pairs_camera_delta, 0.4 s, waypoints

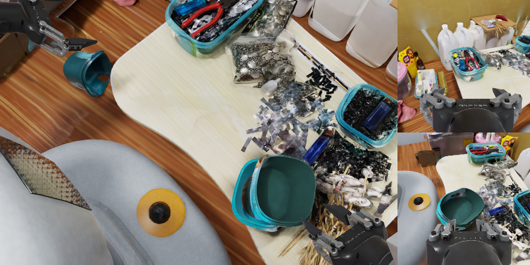R 187 132 775, -36 -25 90, 84 -50 20, 43. L -204 -206 889, 74 -13 66, 43 85 -31, 102. Camera 930, 0 -35 -94

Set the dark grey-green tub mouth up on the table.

R: position x=-9 y=-72 z=+19 rotation rx=-4.4 ry=-8.7 rz=-26.2 grip=-1
